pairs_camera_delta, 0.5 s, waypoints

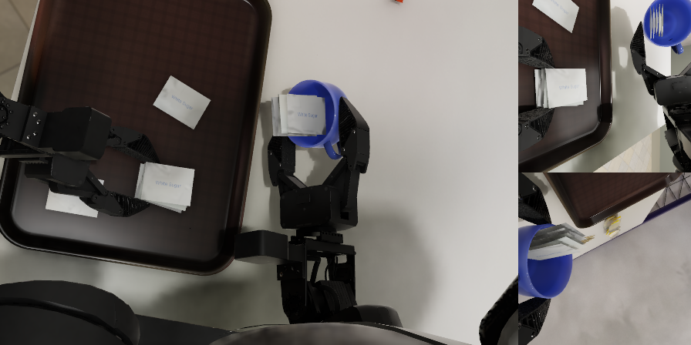R 72 -88 847, -1 -97 24, 73 -17 -67, 85. L -144 14 864, 60 29 74, -19 96 -22, 49. Camera 875, 29 -15 -94

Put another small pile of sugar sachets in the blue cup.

R: position x=+0 y=+0 z=+0 rotation rx=+0.1 ry=+0.0 rz=+0.0 grip=-14 | L: position x=+11 y=-6 z=-36 rotation rx=+0.0 ry=+0.1 rz=+0.0 grip=-13
